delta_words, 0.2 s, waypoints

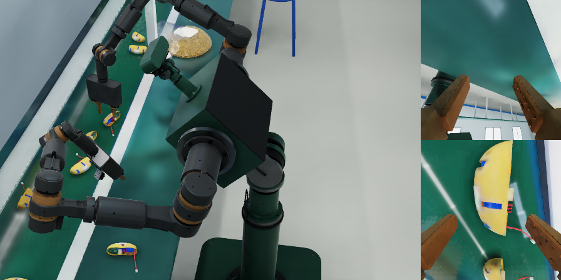R -409 1291 1853, -1 100 -1, 87 0 -49, 59. L -299 1214 1396, 39 87 30, -63 1 78, 37. Base. Camera 1331, 0 61 79, 100 0 0

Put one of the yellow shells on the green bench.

R down 6 tipaway 0 close 1 L right 0 tipaway 0 close 1 B500500500
